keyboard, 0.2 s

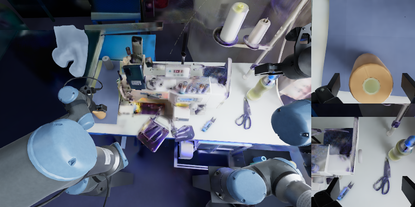R 378 481 338, 4 89 45, 100 -2 -6, 88. L -400 854 365, 0 99 17, 100 0 2, 87. Camera 929, -5 90 43, 100 6 0

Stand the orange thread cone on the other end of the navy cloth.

L> a1 r48 s4 i1
